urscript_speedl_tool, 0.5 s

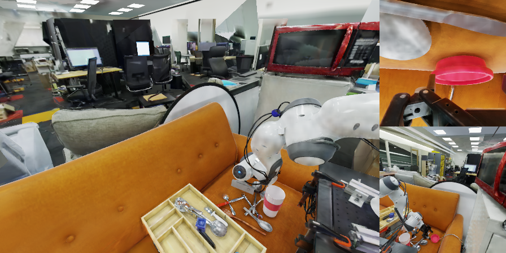R 389 816 772, 44 67 60, -83 4 55, 84. Camera 903, -1 49 87, 100 3 0

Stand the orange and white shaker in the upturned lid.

speedl(in_tool([0.055, 0.008, -0.146, 0.00, 0.41, 0.09]), a=5)
rq_move(93)
